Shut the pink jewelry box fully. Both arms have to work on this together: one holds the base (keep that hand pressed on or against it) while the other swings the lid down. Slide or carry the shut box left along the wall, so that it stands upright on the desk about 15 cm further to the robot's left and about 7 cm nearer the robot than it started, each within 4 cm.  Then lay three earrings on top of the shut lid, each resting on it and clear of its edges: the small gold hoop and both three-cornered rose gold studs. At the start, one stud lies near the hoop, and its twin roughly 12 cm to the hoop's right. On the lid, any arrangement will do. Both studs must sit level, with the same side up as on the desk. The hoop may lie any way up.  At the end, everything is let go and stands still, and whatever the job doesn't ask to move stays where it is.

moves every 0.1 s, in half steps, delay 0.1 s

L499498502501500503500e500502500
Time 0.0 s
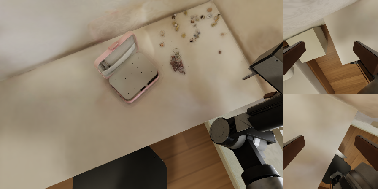C579 R580638277502600503569501428074e554636243 L333577256498600503600502499075e389562272

L498494508504496509500e503512499
L496490516506492517500e505522498
L494484522510490524500e509532496
L498478529515490531500e510542494
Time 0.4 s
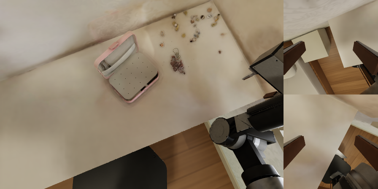C579 R580638277502600503569501428074e554636243 L332575258488599507599511504075e390566272

L504472534519490536500e514552492
L513466537521490540500e513556489
L525464541525494541500e512564486
L537462544528498543500e513566485
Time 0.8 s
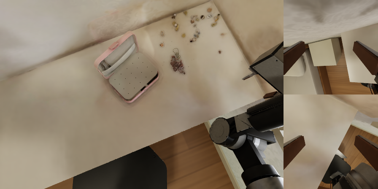C579 R580638277502600503569501428074e554636243 L333569265464592518593534514075e392575270

L552462545529500542500e513568482
L569466545530506540500e510568478
L584472543531512538500e509568475
L595482535529514535500e508566473
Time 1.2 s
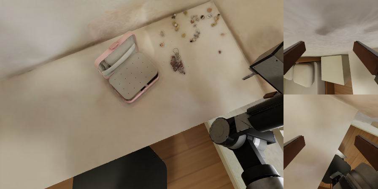C579 R580638277502600503569501428074e554636243 L347560277436565541576559526075e395592266

L602494530526518531500e507562472
L606504523524522527500e504558472
L604512515521522523500e504552472
L598518509517522519500e503546474
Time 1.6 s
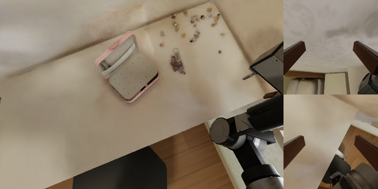C579 R580638277502600503569501428074e554636243 L370559283431539561566570529075e396605260

L588522503512520516500e503538479
L570522498509516512500e501530482
L552518497507512508500e501522487
L529510498504508505500e500512491
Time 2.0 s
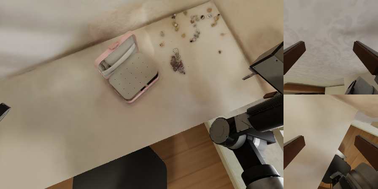C579 R580638277502600503569501428074e554636243 L388563283437525574562574527075e396613256

L509504500e499506497
hold
hold
hold
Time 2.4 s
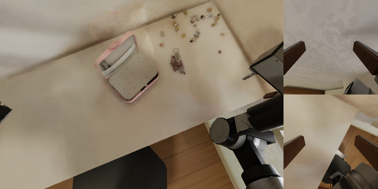C579 R580638277502600503569501428074e554636243 L390564283439524576561574526075e396614255

hold
L502500501e500500500
L510500506496504507500e500500500
L521500512491512516500e497502501
L529502518487516523500e497502501
L537504523484520528500e495504502
L549506527480524535500e495504502
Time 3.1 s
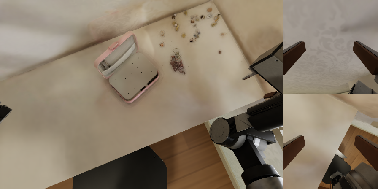C579 R580638277502600503569501428074e554636243 L394564286443522579554582517075e396615255

L557510530479528541500e492504502
L566516530478532547500e489506503
L573524529476534551500e490506501
L579534526472538553500e490506501
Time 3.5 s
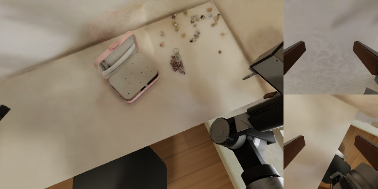C579 R580638277502600503569501428074e554636243 L409567293457518588521597490075e394616255

L584542522472540558500e489506503
L588550519473542560500e487506502
L592562512472546562500e487508502
L589572504472548562500e487508502
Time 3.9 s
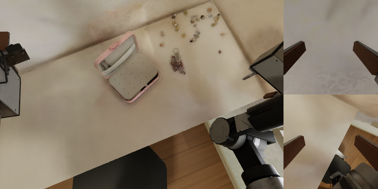C579 R580638277502600503569501428074e554636243 L429577298478523595469590471075e391617256

L585580495474548563500e486506504
L581588486475550561500e486506504
L574592478474552559500e487508502
L569596467474552559500e488506500
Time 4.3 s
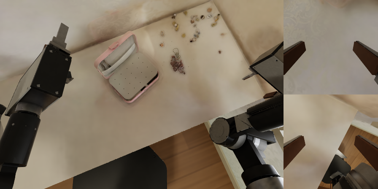C579 R580638277502600503569501428074e554636243 L448596296501538593421557478075e388619256

L559598460476552555500e490506501
L550598452476552551500e487506502
L542596446475552548500e489506503
L532588442477550542500e490506501
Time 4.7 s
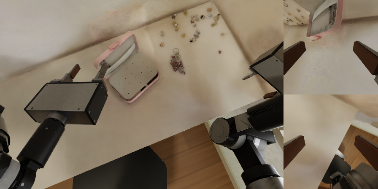C579 R580638277502600503569501428074e554636243 L461618286517559579402516509075e385620257

L525582439478548538500e488506500
L518576439479546534500e490504501
L511566440480542528500e489504503
L506556444482538524500e490504501
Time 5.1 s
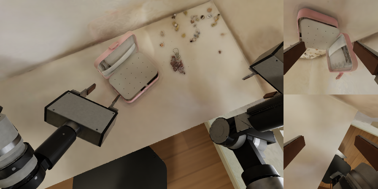C579 R580638277502600503569501428074e554636243 L466635272524577560411493544075e383621257

L503548449484534521500e493504501
L499538456487528515500e493504501
L499528465490522510500e495502502
L499520474493514508500e497502501
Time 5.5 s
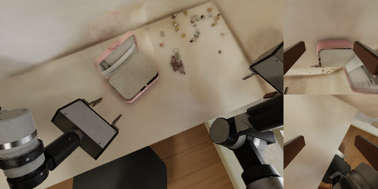C579 R580638277502600503569501428074e554636243 L467645261525586544426488566075e381622257

L499510486495508504500e500500500
L500504496e500500500
hold
hold
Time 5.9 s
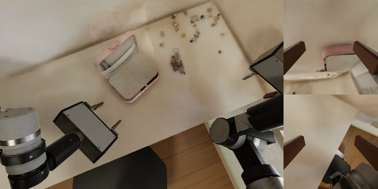C579 R580638277502600503569501428074e554636243 L467647259525588540430488570075e381622257

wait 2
R495500504e497498501
R483496518e491494504
R467492534504498500500e482490508
R451488550507498499500e472484509
R432484560506498501500e465478513
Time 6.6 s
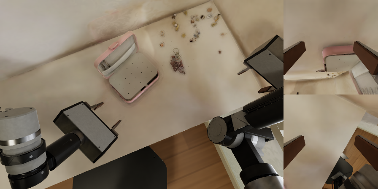C579 R574637283502600505569502428074e551634244 L467647259525588540430488570075e381622257

R413480568508496502500e460474514
R398478571510496503500e455472514
R380474570509496505500e451468514
R366470567510498506500e449464513
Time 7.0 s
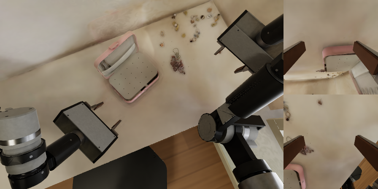C579 R554633298500599512570508430074e542628247 L467647259525588540430488570075e381622257

R355468558511498509500e448464510
R350468547509498509500e449462508
R348468534506500510500e450462507
R352470522503500511500e454464504
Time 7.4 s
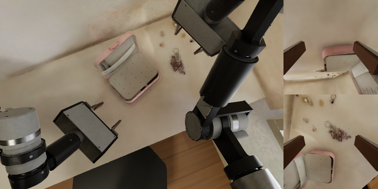C579 R522626310493598519570518431074e531621249 L467647259525588540430488570075e381622257

R359474510503502511500e456466501
R372478499501502510500e462472499
R391482494500502509500e466474499
R412484490499502506500e473478499
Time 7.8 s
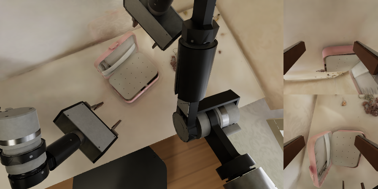C579 R492621312485597520567525430074e522614249 L467647259525588540430488570075e381622257

R437490490500500504500e482484499
R464494494e489492499
R488498498e496496500
hold
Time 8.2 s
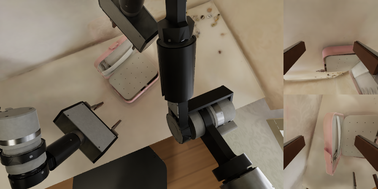C579 R481619311483596520566527429074e518611249 L467647259525588540430488570075e381622257

hold
hold
hold
R500502500500502500495 L501506510502500501460
R499504502500502500495 L502510522502500501460
